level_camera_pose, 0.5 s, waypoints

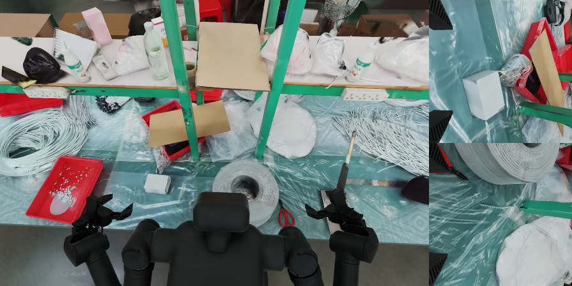R 435 1108 427, -28 71 65, 87 -10 49, 108. L -437 1141 442, 34 59 73, 91 -2 -41, 108. Camera 1257, -1 83 55, 100 1 0
R609777357472571565587490549108 L391785361534559573591498459108

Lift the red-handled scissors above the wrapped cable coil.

R593802346464569563587500549108
